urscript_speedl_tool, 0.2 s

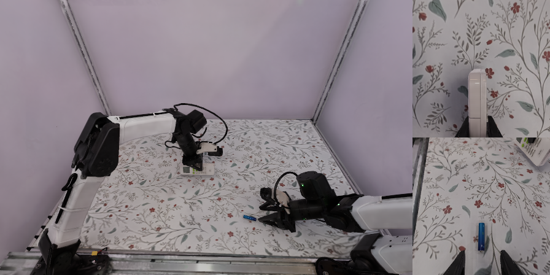R 172 605 327, -79 57 21, 26 1 97, 38. L -37 594 523, 32 95 -2, -2 -2 -100, 17. Camera 653, -1 65 76, 100 2 0

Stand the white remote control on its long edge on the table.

speedl(in_tool([0.000, 0.000, 0.000, 0.00, 0.00, 0.00]), a=5) # right
rq_move(153) # right
speedl(in_tool([-0.010, 0.001, 0.037, 0.00, 0.00, 0.00]), a=5) # left
rq_move(255) # left
